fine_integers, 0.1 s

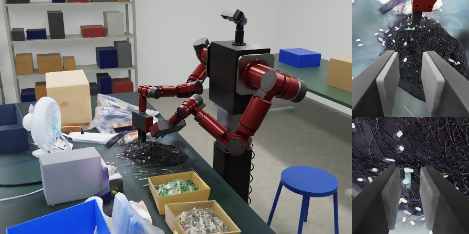R 469 -167 63, 5 4 -100, -27 96 2, 19. L 438 51 169, 17 -73 -66, -98 -21 -1, 21. Camera 945 1676 884, -32 -88 -34, -94 34 0
46934,-16679,6290,-4182,30538,486,1856,43846,5083,16921,19225,-15521,8784,2129

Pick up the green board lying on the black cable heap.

46997,-17063,6195,-4173,30524,299,1826,41729,744,17594,17806,-16810,8045,2104
